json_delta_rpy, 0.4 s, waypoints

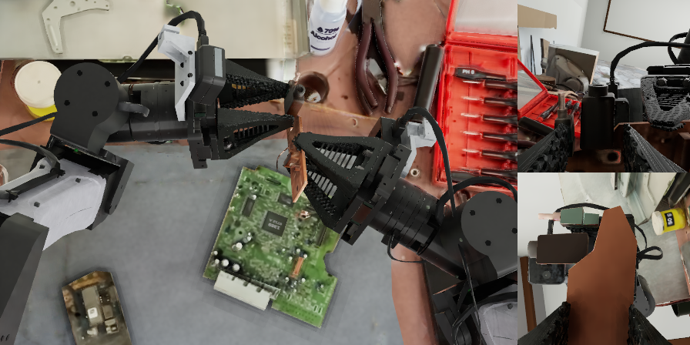R 364 -43 158, 52 86 2, -26 18 -95, 37. L 412 -22 163, 3 -100 9, -98 -1 19, 35. Camera 129 60 872, 29 -8 -95, -2 -100 8

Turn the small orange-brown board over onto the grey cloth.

{"right": {"position": {"x": -1.5, "y": -4.7, "z": -1.7}, "rotation": {"roll": -3.2, "pitch": -0.2, "yaw": 0.6}, "grip": 0.00}, "left": {"position": {"x": -7.7, "y": 27.1, "z": -6.4}, "rotation": {"roll": 3.5, "pitch": -1.0, "yaw": -0.9}, "grip": 0.38}}
